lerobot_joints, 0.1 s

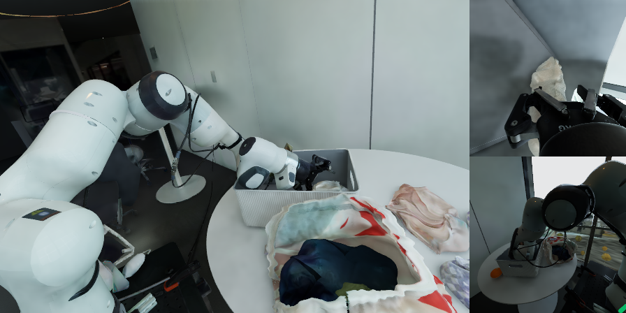R joints 44 57 -22 -100 67 201 71, 738 130 79, 73 -20 -65, 62 -17 76, 87. Camera 188 -392 556, 36 85 -40, 87 -46 -20
{"j1.pos": 43.8, "j2.pos": 57.1, "j3.pos": -22.3, "j4.pos": -99.9, "j5.pos": 66.8, "j6.pos": 201.3, "j7.pos": 70.6, "grip.pos": 99}

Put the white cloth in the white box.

{"j1.pos": 45.1, "j2.pos": 56.9, "j3.pos": -23.3, "j4.pos": -100.1, "j5.pos": 67.7, "j6.pos": 200.2, "j7.pos": 70.0, "grip.pos": 100}
